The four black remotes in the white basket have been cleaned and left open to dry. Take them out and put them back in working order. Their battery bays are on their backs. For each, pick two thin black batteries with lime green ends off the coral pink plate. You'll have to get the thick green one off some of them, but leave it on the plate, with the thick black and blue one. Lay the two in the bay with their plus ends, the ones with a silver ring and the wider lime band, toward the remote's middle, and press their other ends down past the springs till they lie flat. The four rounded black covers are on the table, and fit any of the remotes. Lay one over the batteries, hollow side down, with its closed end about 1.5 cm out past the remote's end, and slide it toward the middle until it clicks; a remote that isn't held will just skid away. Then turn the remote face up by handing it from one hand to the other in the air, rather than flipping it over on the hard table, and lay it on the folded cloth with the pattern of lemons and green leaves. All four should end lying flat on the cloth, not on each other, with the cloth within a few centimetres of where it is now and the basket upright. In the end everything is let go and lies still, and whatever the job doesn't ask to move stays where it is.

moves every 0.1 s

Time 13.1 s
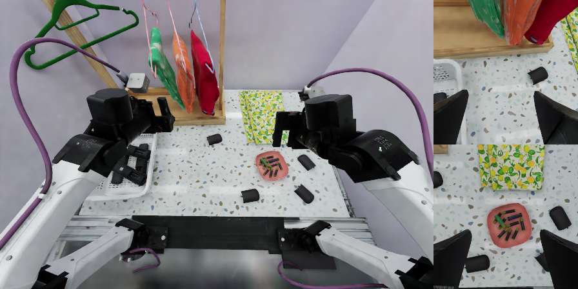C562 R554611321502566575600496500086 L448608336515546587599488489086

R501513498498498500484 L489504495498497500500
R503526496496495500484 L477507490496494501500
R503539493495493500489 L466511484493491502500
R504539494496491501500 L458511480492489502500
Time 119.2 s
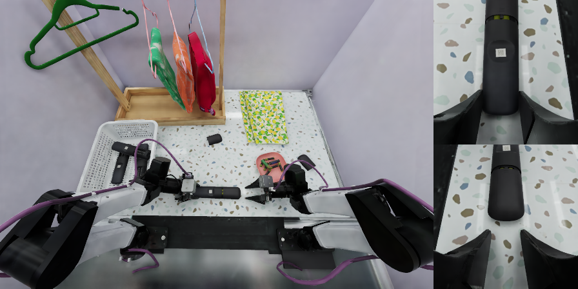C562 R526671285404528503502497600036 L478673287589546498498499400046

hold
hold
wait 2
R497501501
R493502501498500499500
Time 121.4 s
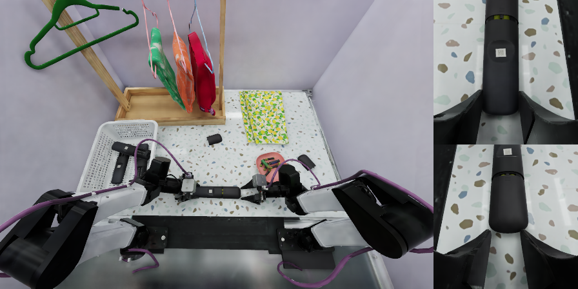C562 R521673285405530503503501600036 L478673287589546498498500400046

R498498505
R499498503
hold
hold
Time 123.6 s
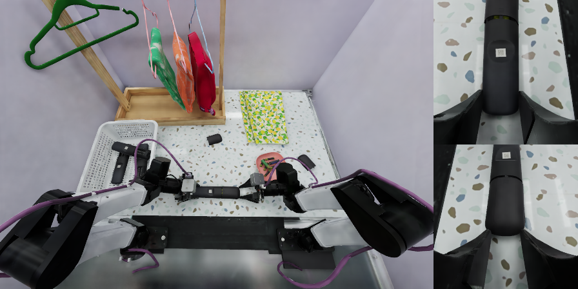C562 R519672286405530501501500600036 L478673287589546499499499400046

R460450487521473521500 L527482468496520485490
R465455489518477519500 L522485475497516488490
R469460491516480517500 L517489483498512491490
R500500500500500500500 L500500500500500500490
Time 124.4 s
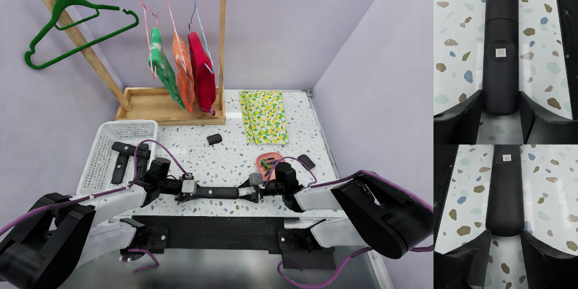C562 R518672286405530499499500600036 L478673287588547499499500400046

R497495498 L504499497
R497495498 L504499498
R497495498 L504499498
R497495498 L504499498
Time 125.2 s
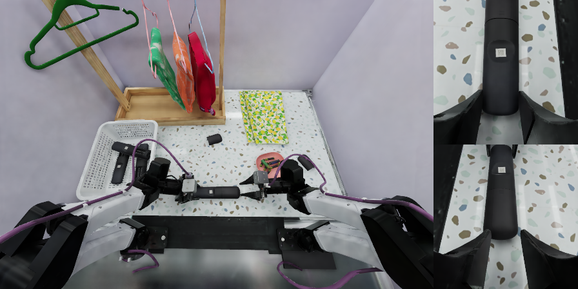C562 R520662288404526502501494600036 L479670286589545501503496400046

R512483493477510510540 L517467511483489484490
R510486491473512512540 L520467513482488481490
R509481493474513513536 L521467514481488480490
R508474499476514515509 L521469512480488480490
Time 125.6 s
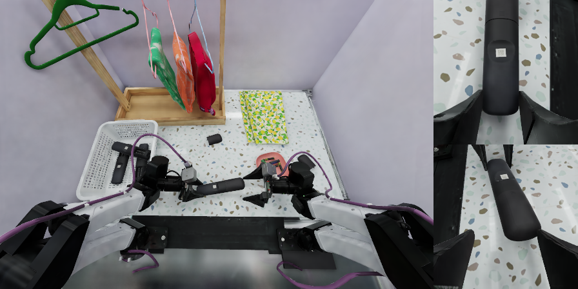C562 R522657288402516511513515598081 L484664288594535505515475404046

R506472499476513516506 L522465518483487480490
R506472499475513516500 L522462522486485480490
R505474498475512516500 L521461526487483480490
R505474496474510516500 L521459531489481481490
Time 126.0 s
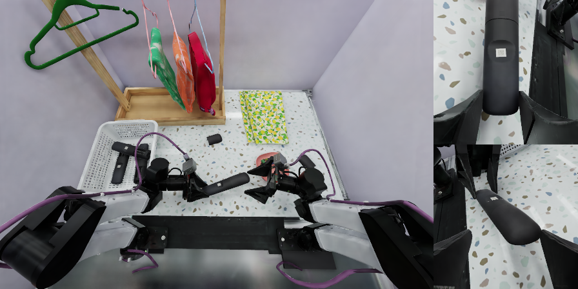C562 R524648293404504528528533590085 L489660287597524507519449416046

R504476495474509516500 L522457536491480481490
R503478493473507516500 L521457539492477481490
R502480491472505517500 L521457542492475481490
R500482489472503517500 L520456544491473481490
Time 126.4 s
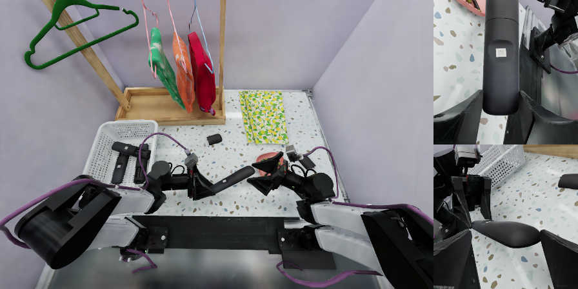C562 R527638300412493547537551578085 L495654287598515511518432429046

R499485490471502517500 L519456549491470481490
R497488489470500517500 L517456553490468481490
R496492490469499518500 L516456557490465481490
R494497492467498518500 L515457562488463482490
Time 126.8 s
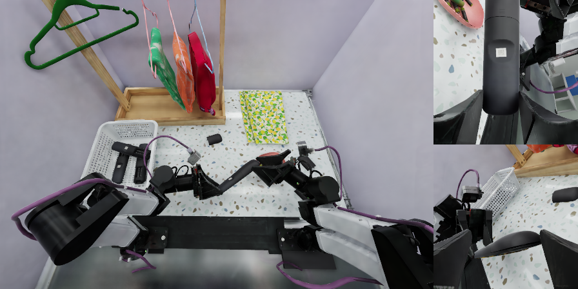C562 R531631306423486563539567563085 L501648286598508517517419444046

R491503487472493513500 L509463563493465485490
R488503488473492514500 L508461567493464484490
R485503483480488511500 L504463568498466487490
R483506479483486508500 L501466568501467489490
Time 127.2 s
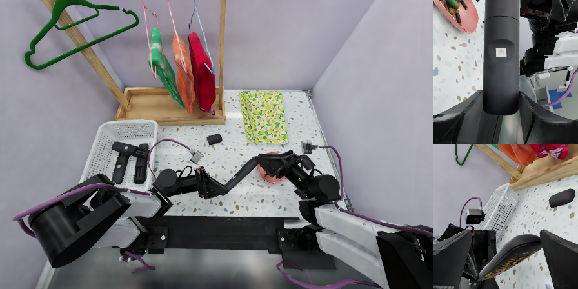C562 R534629311432486572536580549085 L505645286597506522516411456046

R480508474487483505500 L497470566504468491490
R480506478483485508500 L501466569500465489490
R480506477484484507500 L501466569501465489490
R480505475486483507500 L499467569502465490490
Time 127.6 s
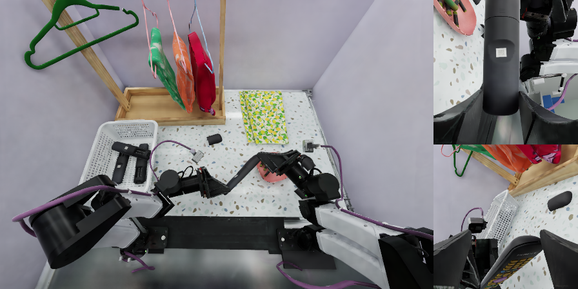C562 R535628313437487577535584542085 L507644286597506525515409462046

R477507471489480505500 L495469568504467491490
R476508468490479504500 L493471567506468492490
R475508468491478504500 L493471567506468493490
R475508467491478503500 L493472567507468493490
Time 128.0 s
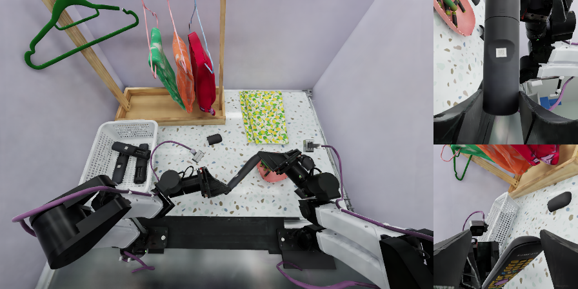C562 R535628314438488578534585541085 L507644286597506525515408464046

R475508467491478503500 L493472567507468493490
R475508467492478503500 L493472567507468493490
R475508467492478503500 L493472567507468493490
R475508467492478503500 L493472567507468493490
R475508467492478503500 L493472567507469493490
R475508467492478503500 L493472567507469493490
R475508467492478503500 L492472567507469493490
R500500500500500500500 L500500500500500500490
hold
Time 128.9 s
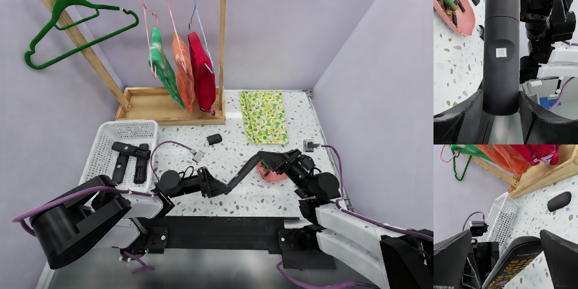C562 R535628314438488578534585540085 L507644286597506526515408464046

L500499502
L499499507501497500490
R499498499 L499498507501497500490
R499498499 L499498507501497500490
R512494501 L499498507501497500490
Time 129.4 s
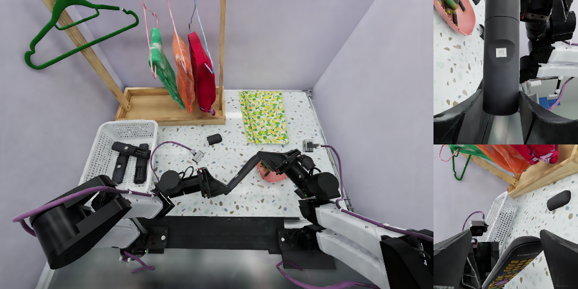C562 R535628314438489578534585540085 L507644286597506525515408465046

R524489504 L499498507501497500490
R535485506 L499498506
R541485509 L500496505
R528496506497499499500 L501493504503498498490
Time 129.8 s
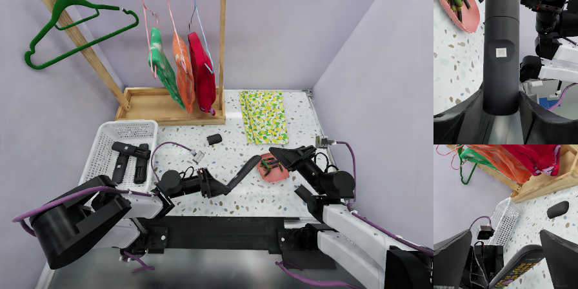C562 R545622315438484577533584543085 L507646286596509526517407467046

R514504502495498499500 L501492504503499497490
R504508500496498499500 L496486512500496495490
R504507502497500500500 L491480521496494493490
R506505505498503500500 L486473531492490491490
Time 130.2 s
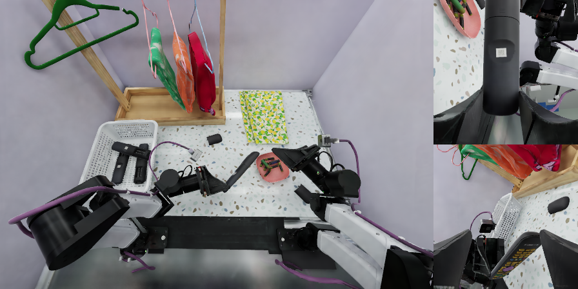C562 R546622314435486575531585543085 L505644290595507531517406470046

R507505506498504500500 L483469537489488489490
R506504506499504499500 L488475529489491491490
R505504505499503499500 L488478529487492491490
R505504504 L487480531485491491490
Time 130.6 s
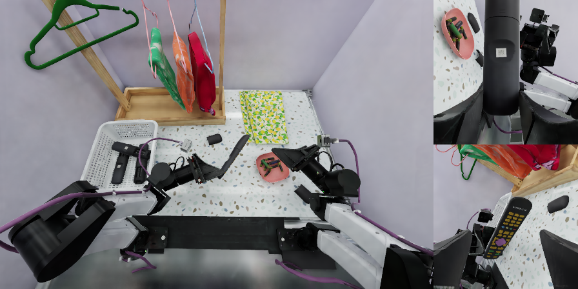C562 R546623314435487575531585542085 L501636299591502542511403480046

R504503504 L488482529486492492490
R503501503 L487479531486491492490
R501500502 L486477532485491491490
L488481528487492492490
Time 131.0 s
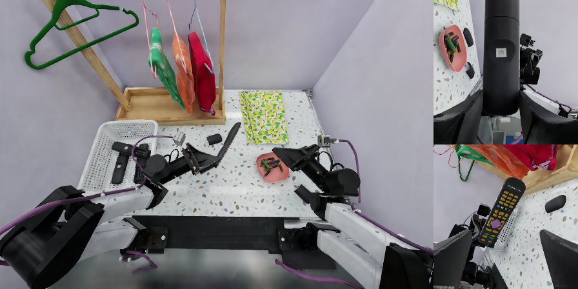C562 R547624315436488576532586541085 L496630308586500550505400492046

R491499501498504503500 L488483527488492493490
R480499500495506506500 L490487524488493494490
R467499499491509510500 L493490518490495495490
R460501498488512513500 L495492513494496497490
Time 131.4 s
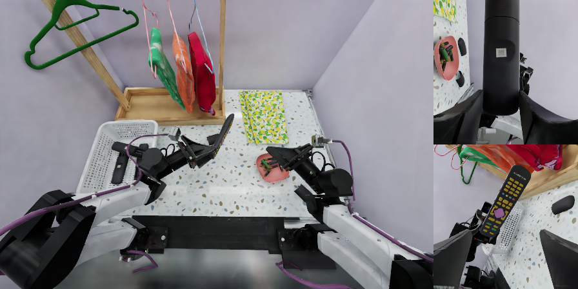C562 R538622314438486577529587539085 L494627314583502556500400502046

R462507502484516516500 L498495508497498498490
R466511506481520517500 L500496506
R470511510480522517500 L500495505
R474506512482523517500 L500494506
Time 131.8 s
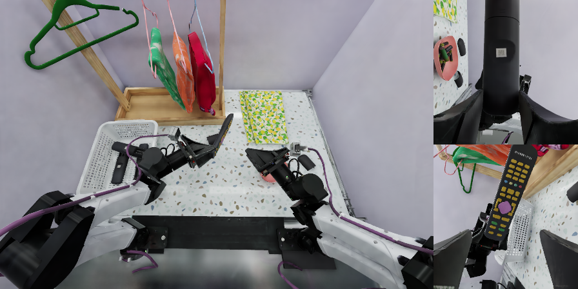C562 R522626313446494584522595521085 L494627315582502557500400505046

R486496514488520515500 L500495505
R490492513491518515500 L499497504
R492491510493516514500 L499500502
R488493507494512513500
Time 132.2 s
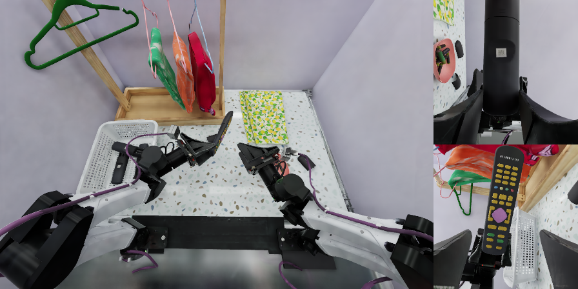C562 R517626316460498592516598509085 L493625316582501557499400504046

R485492503495509513500
R491492503496507512500
R493491502497506511500
R493491501498504510500
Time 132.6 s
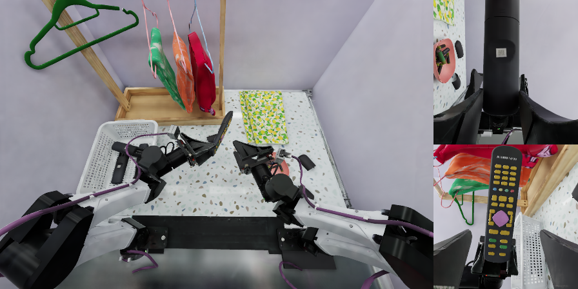C562 R513626318467500594511599504085 L493625316582501557499400504046

R491493501498503509500
R489494501497503509500
R489494500497502509500
R490494499498501508500
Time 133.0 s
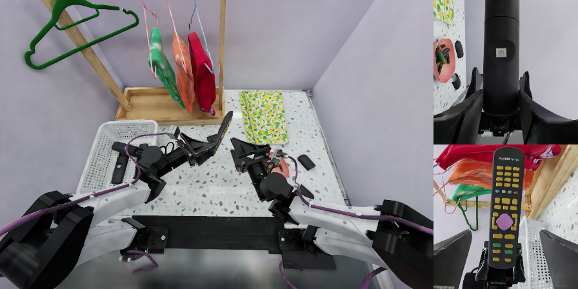C562 R511625319470500595506600502085 L493625316582501557499400504046

R494497498498500506500
R496500497498500505500
R496499496499499504500
R495499495499499504500
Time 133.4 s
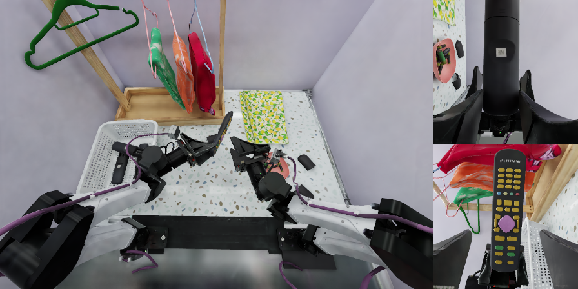C562 R511625320472500596505600501085 L493626316582502557499400504046

R495498495499498504500
R496497495499498503500
R498497498
R499498498
